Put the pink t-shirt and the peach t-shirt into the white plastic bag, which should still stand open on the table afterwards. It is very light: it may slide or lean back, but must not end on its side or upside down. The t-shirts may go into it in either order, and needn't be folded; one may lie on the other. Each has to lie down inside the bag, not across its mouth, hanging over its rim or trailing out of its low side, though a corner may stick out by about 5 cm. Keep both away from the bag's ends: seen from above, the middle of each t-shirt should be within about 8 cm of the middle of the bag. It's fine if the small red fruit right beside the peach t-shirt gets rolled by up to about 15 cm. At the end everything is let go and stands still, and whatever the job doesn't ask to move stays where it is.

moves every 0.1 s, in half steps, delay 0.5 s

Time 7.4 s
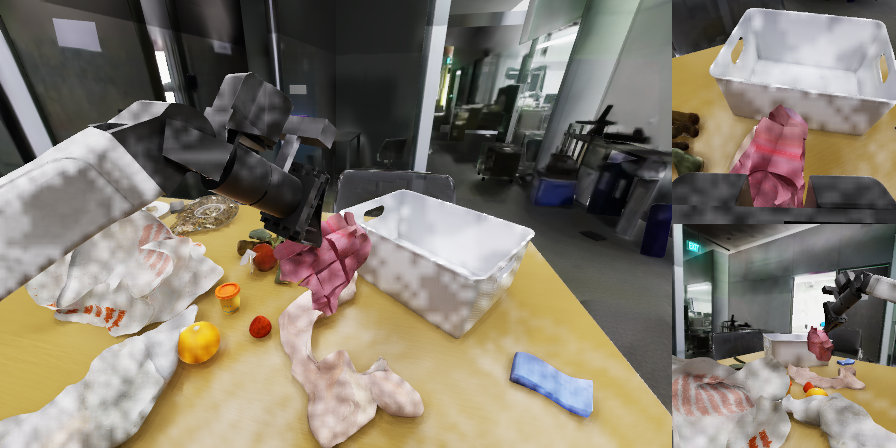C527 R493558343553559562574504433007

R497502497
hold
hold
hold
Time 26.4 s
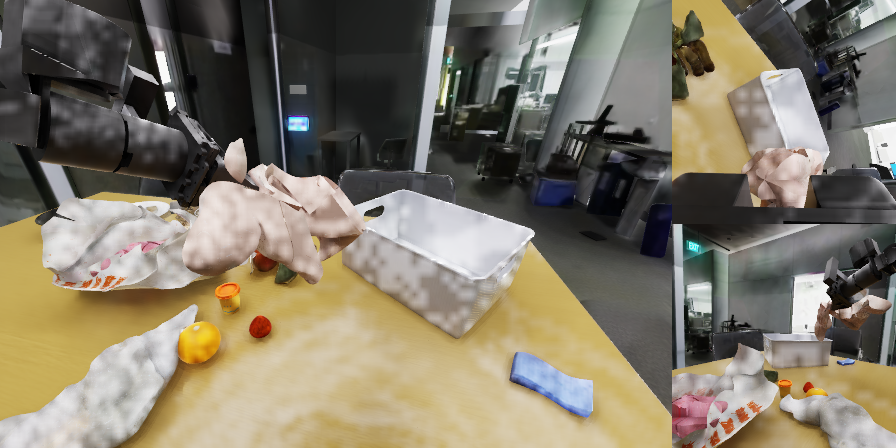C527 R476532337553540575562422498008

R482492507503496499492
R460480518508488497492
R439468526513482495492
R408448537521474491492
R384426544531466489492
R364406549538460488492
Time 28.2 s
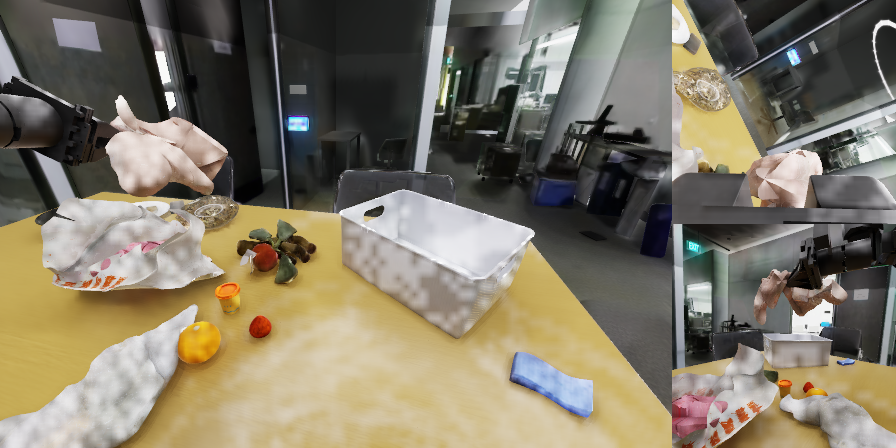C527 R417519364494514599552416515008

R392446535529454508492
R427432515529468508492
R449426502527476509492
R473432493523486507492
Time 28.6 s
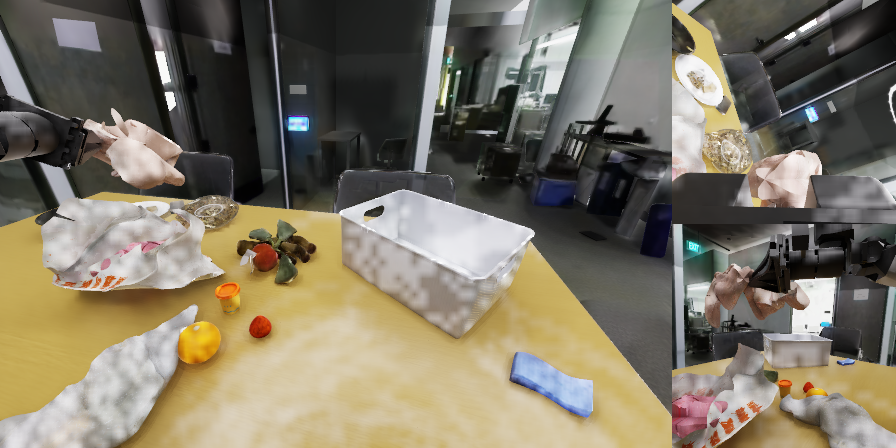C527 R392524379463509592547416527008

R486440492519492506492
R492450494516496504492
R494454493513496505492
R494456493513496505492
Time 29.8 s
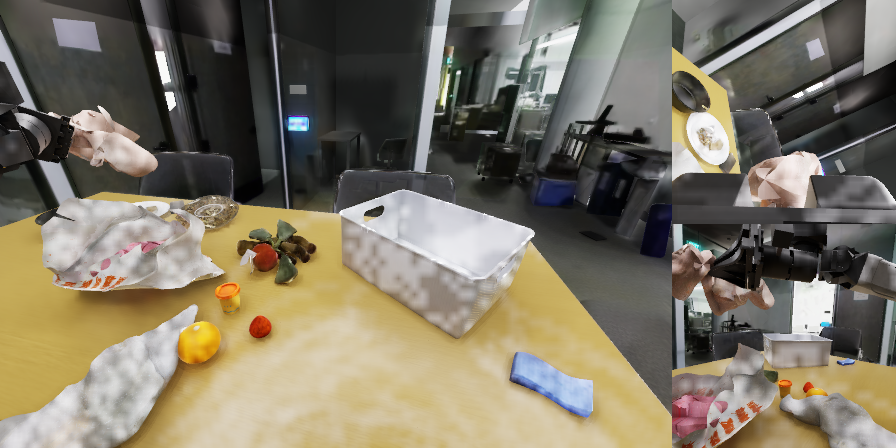C527 R374520387440498580543415529008

R501508503
R502508501
R502506501
R502506501
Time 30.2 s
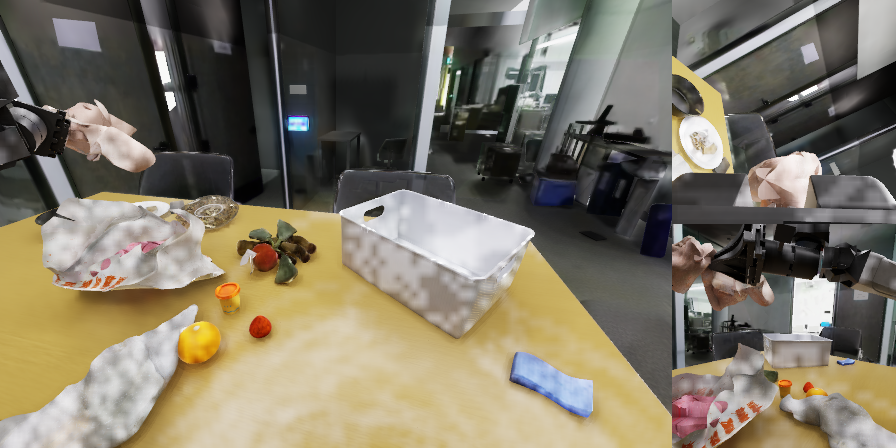C527 R374518387440495580544414527008

R500504500
R500504500
R497510503
R495516507
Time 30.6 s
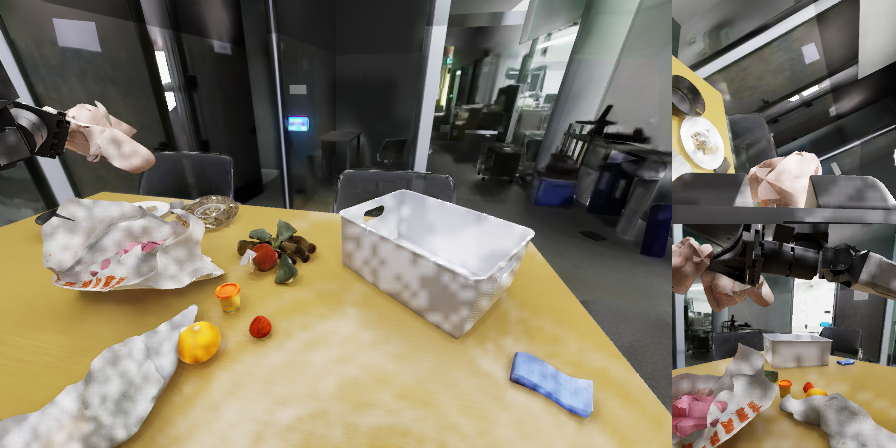C527 R374518387440495580544414528008

R486536518494500498492
R477554529491502496492
R468584545487504495492
R462606555483506493492
R466618555480506491492
R472620551479508489492
R484620539476508485492
R491620527473506482492
R500624515469506481492
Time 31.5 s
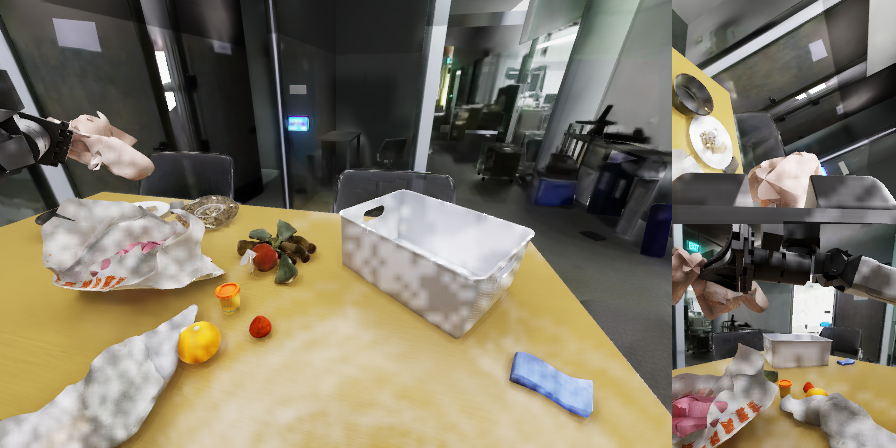C527 R369525390440500580542415532008

R505628509466504477492
R507630503468504478492
R507630499468502478492
R508622497471502481492
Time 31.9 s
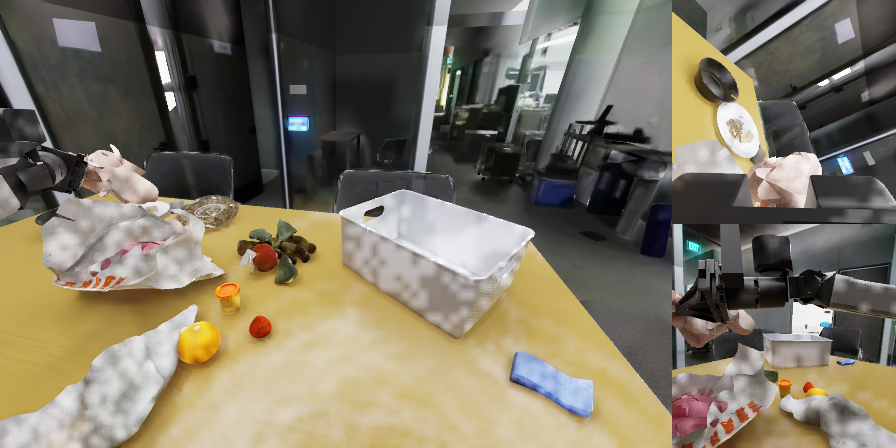C527 R364541397441511580540418540008

R506622496470502483492
R507622494471502486492
R508622492471502486492
R509610493473502487492
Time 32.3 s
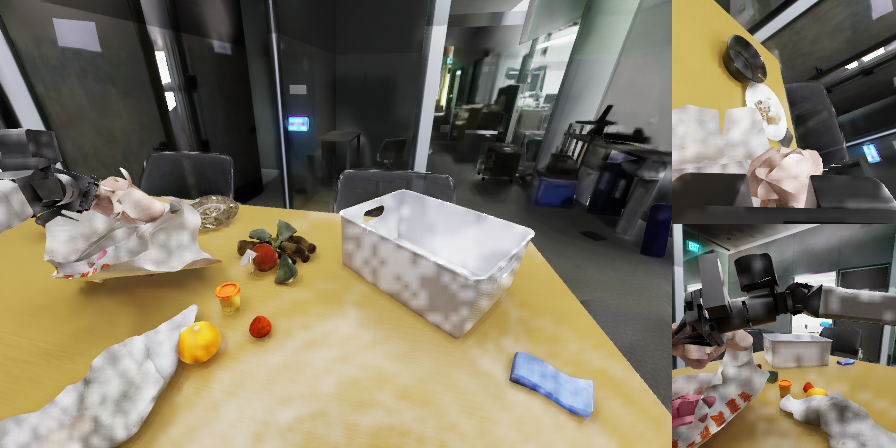C527 R363556400444526579535421551008

R509590495479502489492
R509562495484502491492
R509548495488502493492
R507544494490502494492
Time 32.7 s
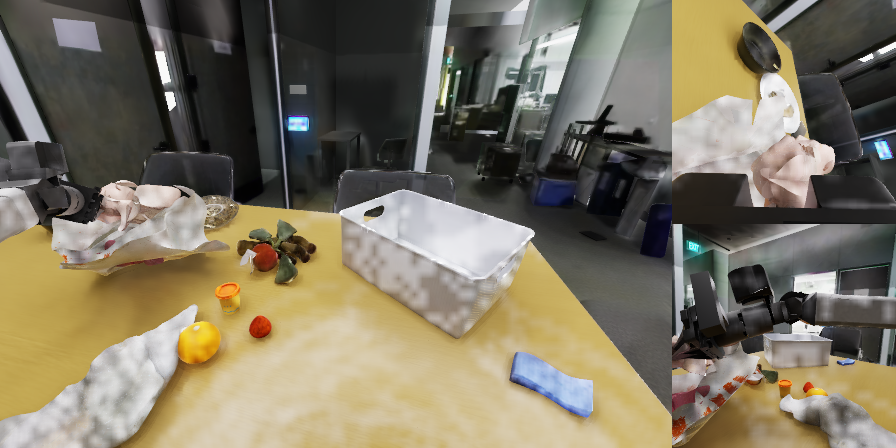C527 R363565400445533577531423556008

R507544494490502494492
R507544494490502494492
R507542494490502494492
R507538494490502494492
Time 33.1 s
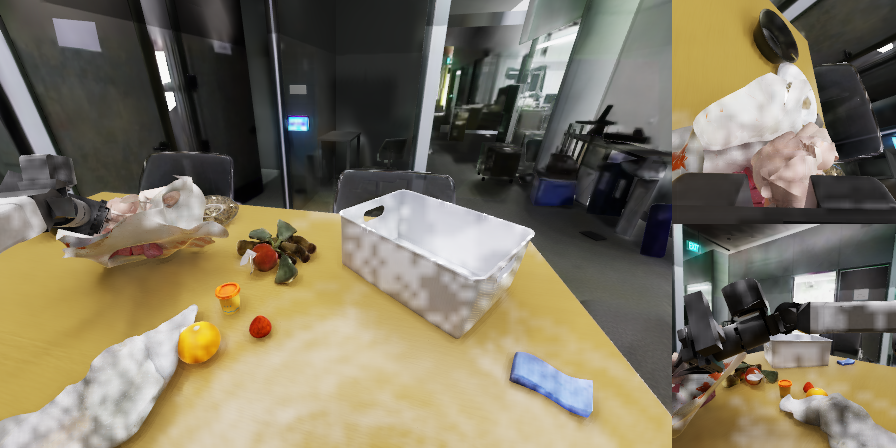C527 R363573400446539575530426560008

R504528495492500494492
R504524495493500497492
R503522497493500497492
R503520497494500498492
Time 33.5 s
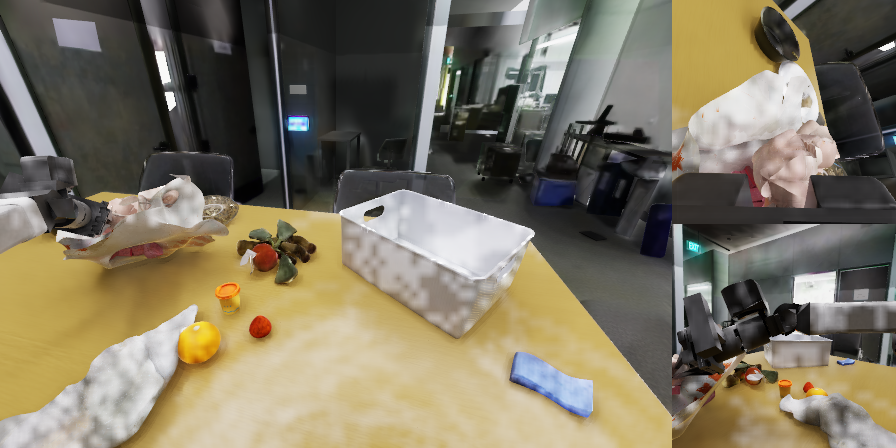C527 R364574400447540575529426561008

R503514499
R501510498
R500506500
hold
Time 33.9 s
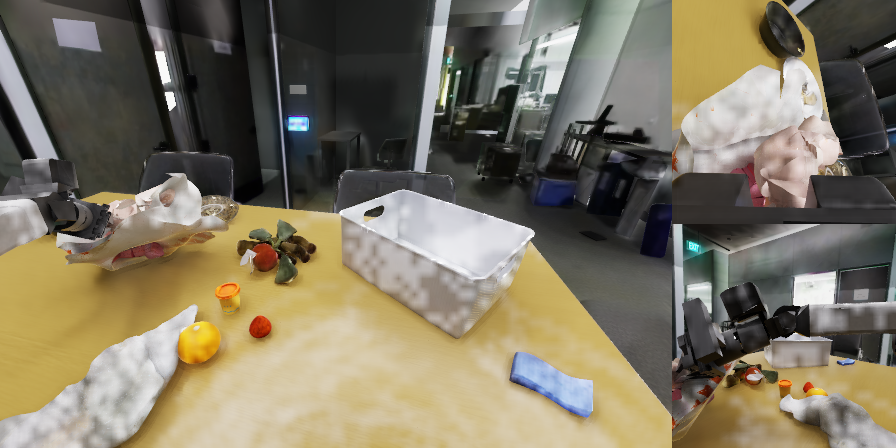C527 R364576399448542574528426562008

hold
hold
hold
hold
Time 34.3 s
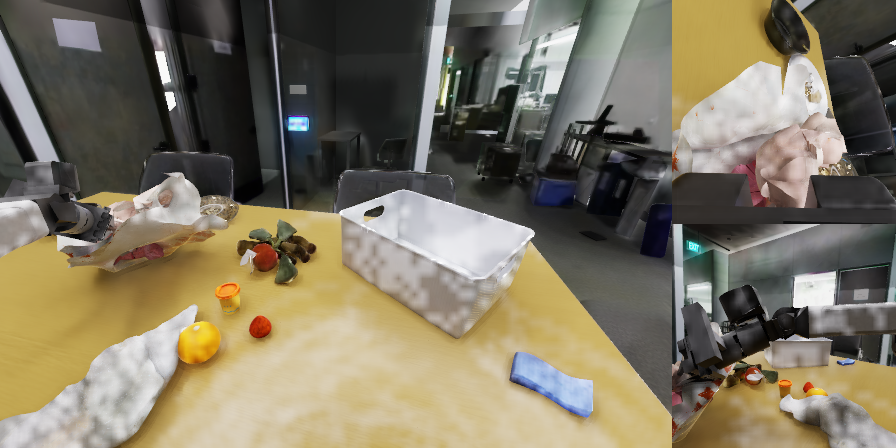C527 R364578399448544573527427563008

hold
R501494498
R502490496
R506478492
R508466486
R513446479504500502492
R515422474507500503492
R519398469511500505492
R525376467516500504492
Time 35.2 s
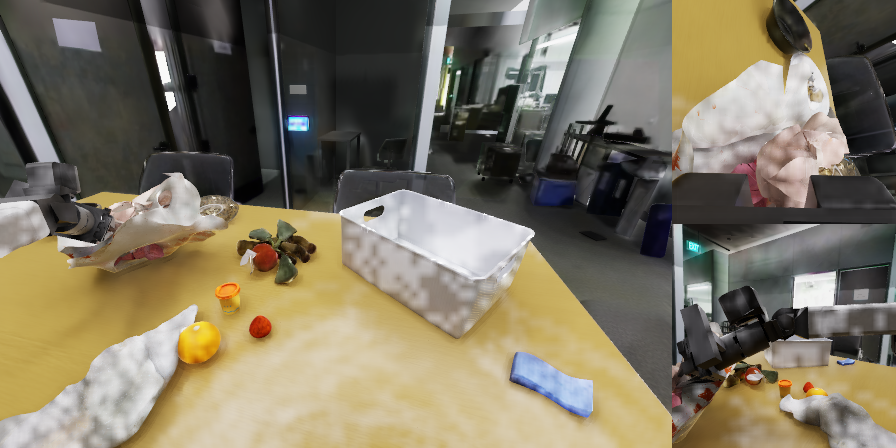C527 R364578399448545573527428563008

R524366469519500506492
R524362473521500507492
R520370478523498507492
R516378483525498508492
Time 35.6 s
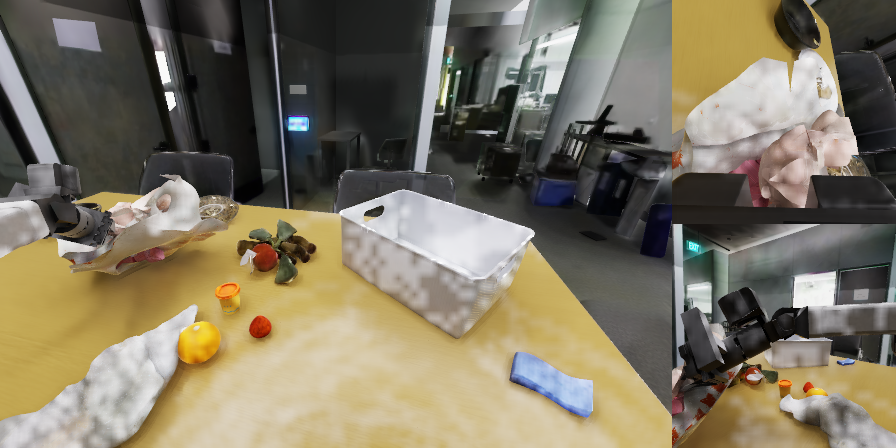C527 R365580397449549571526430567008

R512388488525498508492
R508394490525498508492
R508396492525498508492
R507394494526498506492
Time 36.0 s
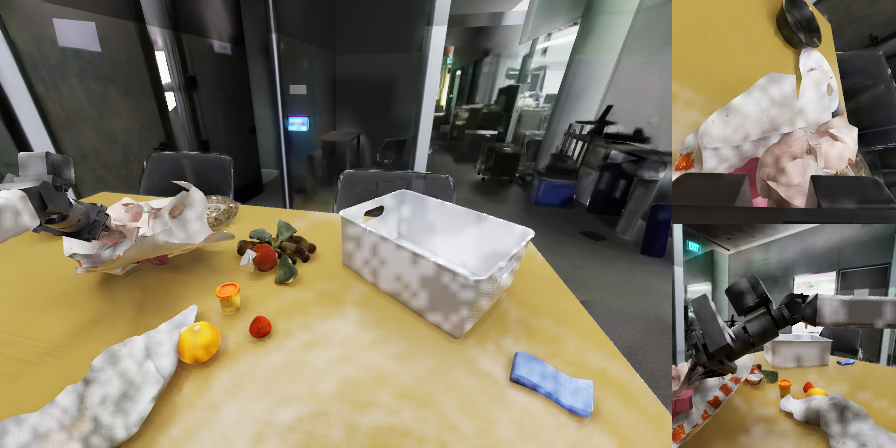C527 R367576394450551570526431568008

R507394494527498507492
R506392496527498507492
R505396498527498507492
R503412499524498506492
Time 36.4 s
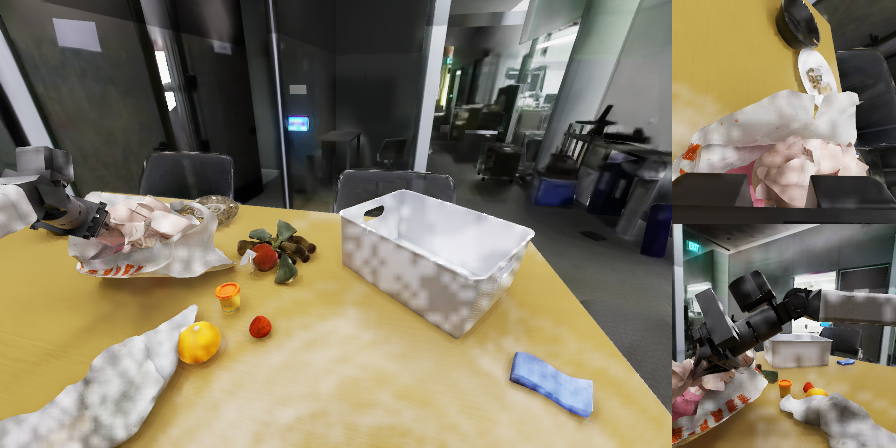C527 R368574392450551570526432569008

R497446501516498504492
R496484505508498501492
R494514508
R495528507
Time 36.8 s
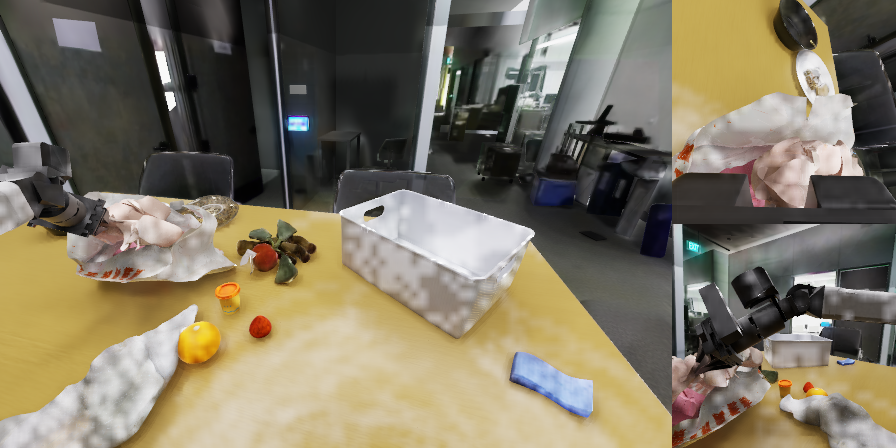C527 R369570392449549571526431567008

R496528505494500500492
R496530505494500500492
R496530505494500500492
R498526506494500500492
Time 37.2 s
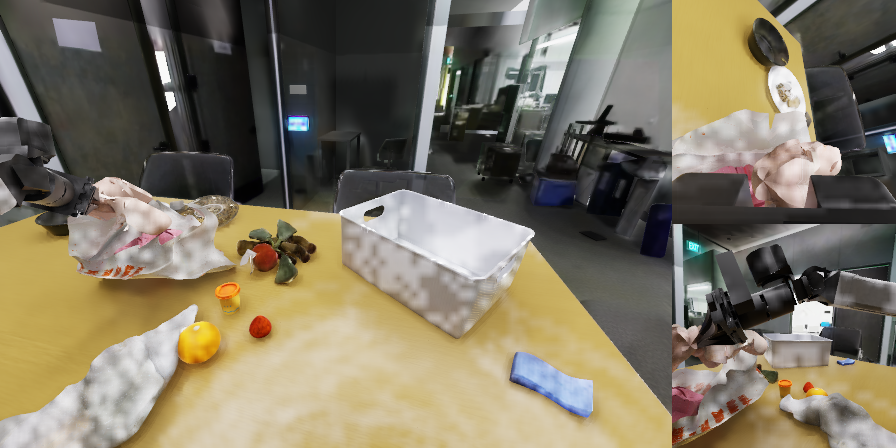C527 R370557391447539575528424559008

R498520504
R498514504
R499508502
hold
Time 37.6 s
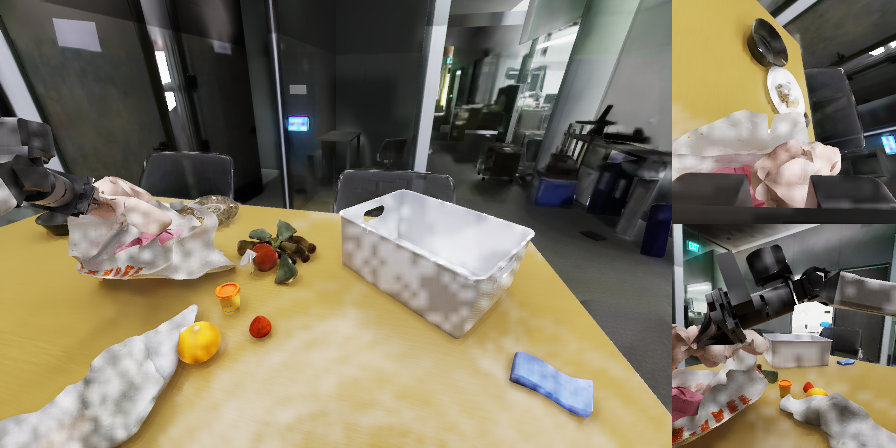C527 R369558391447539575528424559008

hold
hold
hold
R500502504
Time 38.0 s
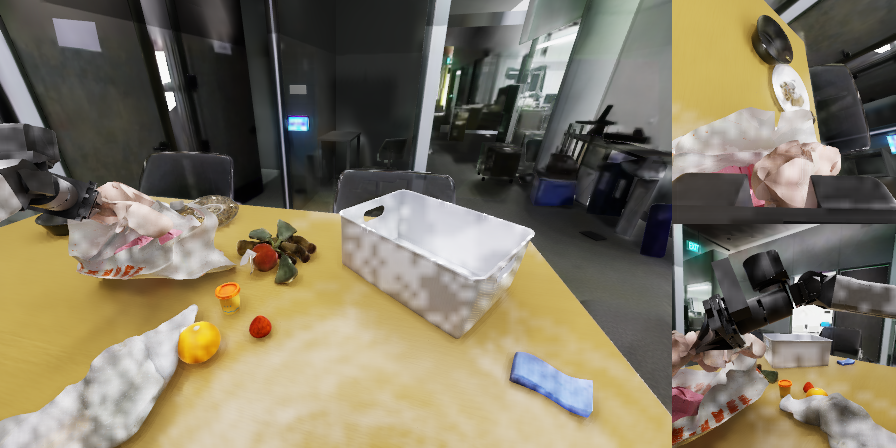C527 R369560392447541575527425560008

R502502512502502501492
R504502528505502504492
R506500542510502508492
R512500555513502510492
R515502563516502513492
R515508558515502511492
R514518549513500510492
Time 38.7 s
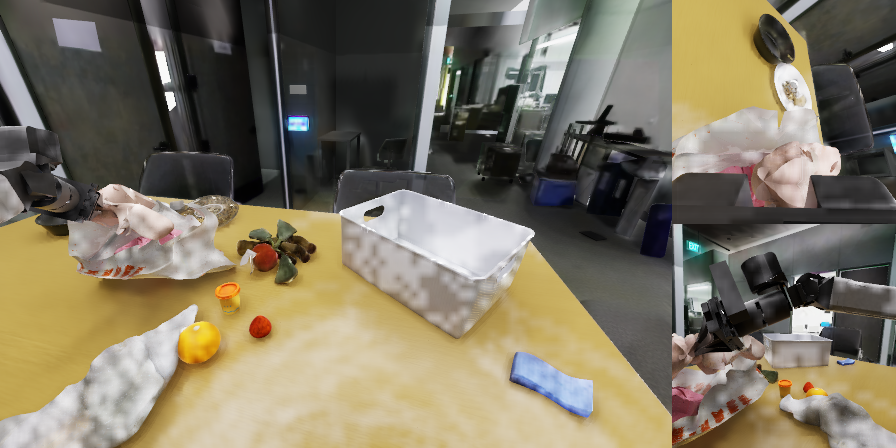C527 R369562392447541574528426561008

R517530533507500505492
R519538521
R523536512
R524532506501500498492
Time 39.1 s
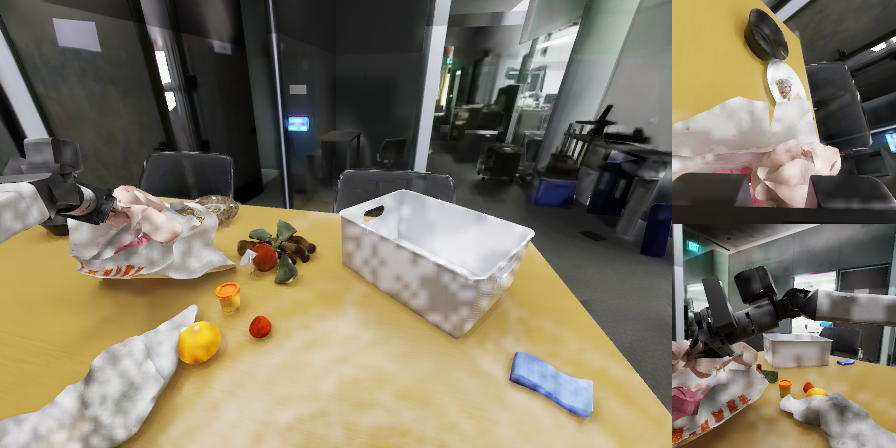C527 R371566400446537576531425558008

R522522500
R516510498
R513504495
R509500493
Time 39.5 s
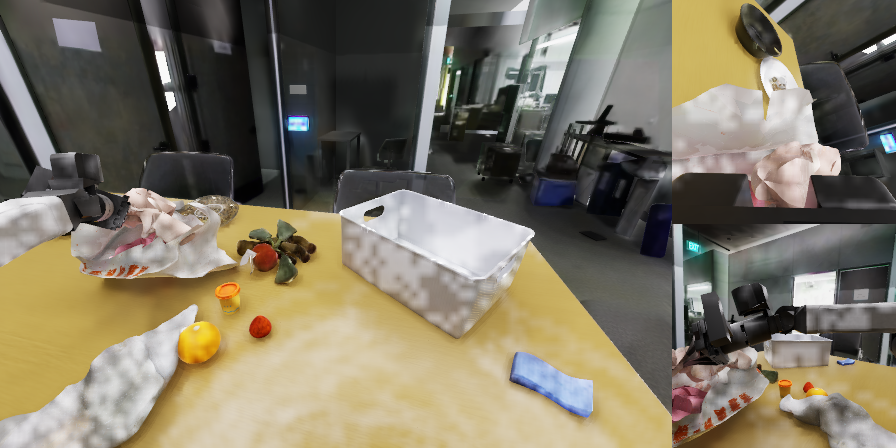C527 R373571405445533577533424556008

R509500493
R510500491
R510500491
R509498493
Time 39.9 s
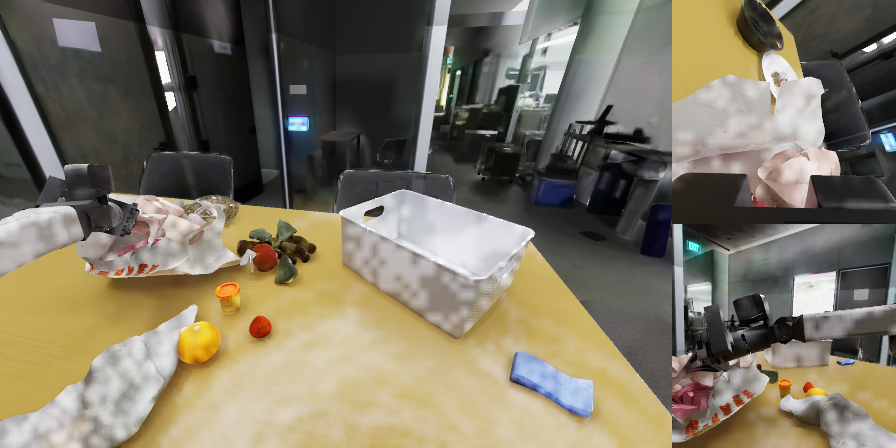C527 R375575406445532577533424556008

R508494492
R506494492
R505492493
R503494493
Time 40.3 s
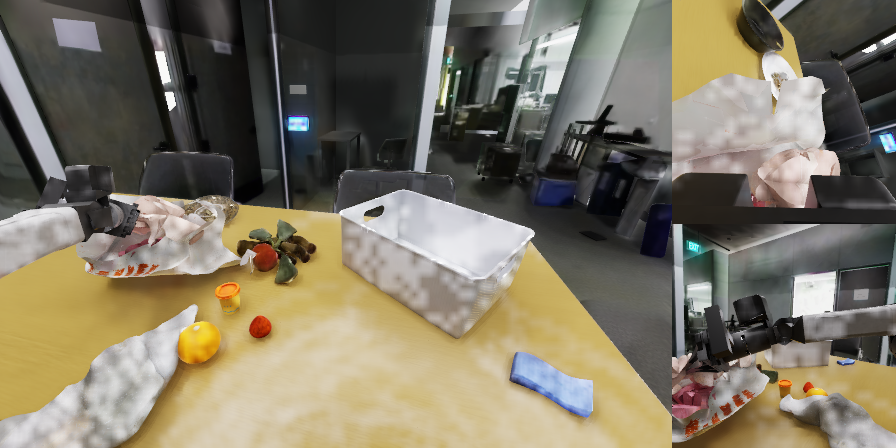C527 R375576406445532577533424556008

R502494496
R501494498
R500494500
R500494500
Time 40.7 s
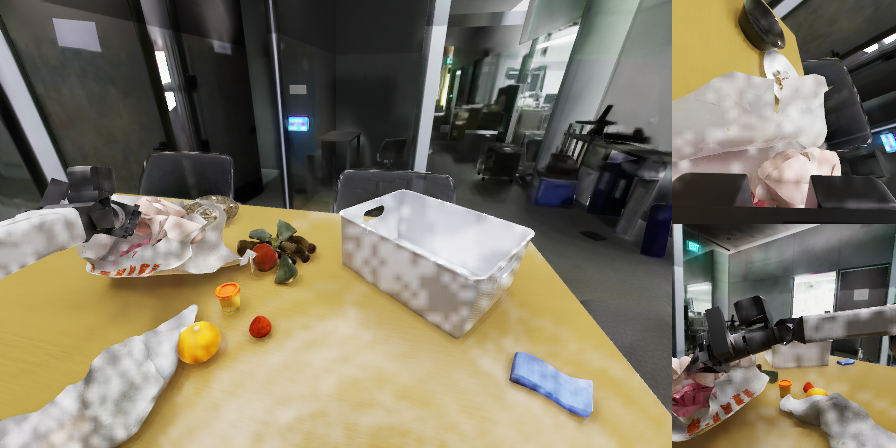C527 R376576406445533577533424556008

R499494502
R499494502
R499494502
R499496502
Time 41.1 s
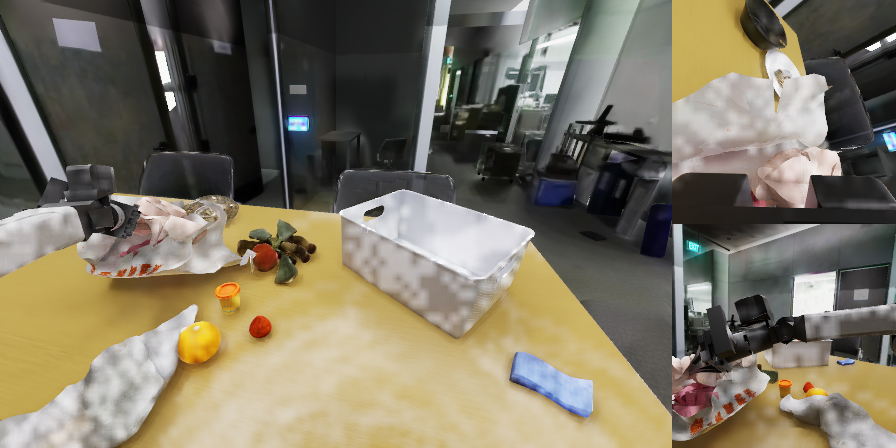C527 R376576405445534577533424557008

R499496502
R499496502
R499496502
R497504501497500497492
R497512501493500495492
R495522502492500494492
R492532503488500493492
R491532505490500494526
R494532508492500494526
R494536510493498495524
R491540511493498497500
R491538511494498498500
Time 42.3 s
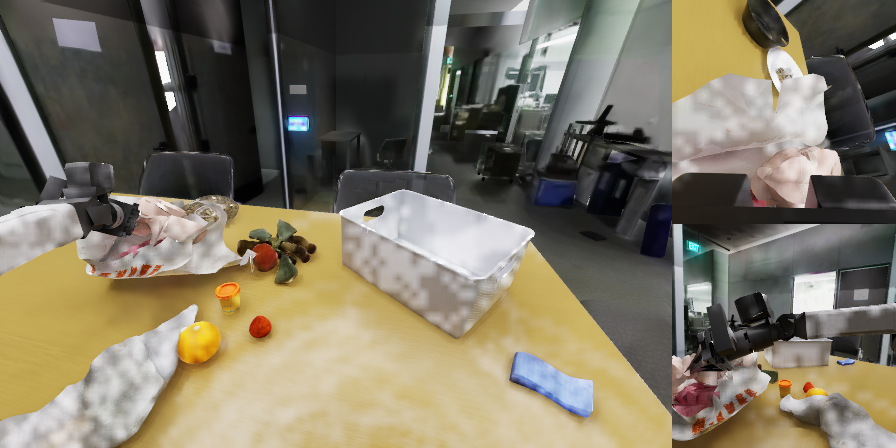C527 R376576405446536576532425558008

R491538511494498498500
R491534511494498498500
R495522502
R500502494
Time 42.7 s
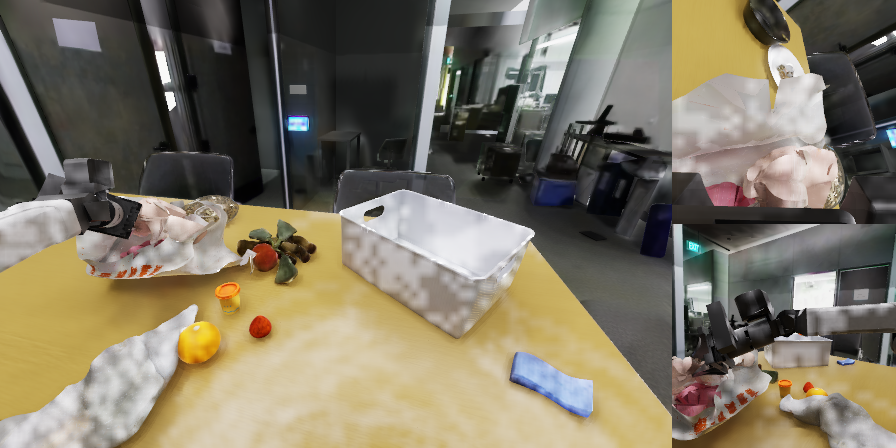C527 R377575404447538576531425558035

R513478475
R521466461501502503500
R528446429497508503504
R532420403493512506500
